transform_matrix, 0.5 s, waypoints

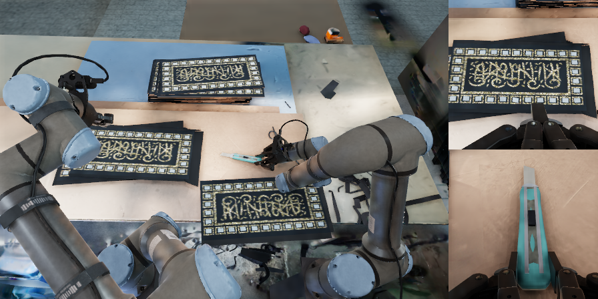R 498 -119 15, 13 74 -67, 99 -17 0, 32. L 374 414 419, 46 -2 -89, 1 -100 2, 0. Camera -99 45 1055, 53 -1 -85, 3 -100 3
right matrix: 0.115 0.985 0.126 0.498 0.656 -0.170 0.736 -0.119 0.746 -0.002 -0.666 0.015; gripper: 0.032
left matrix: 0.886 0.012 0.464 0.374 0.022 -1.000 -0.016 0.414 0.464 0.024 -0.886 0.419; gripper: 0.000

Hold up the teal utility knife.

right matrix: 0.114 0.985 0.126 0.498 0.655 -0.170 0.736 -0.119 0.747 -0.001 -0.665 0.042; gripper: 0.000
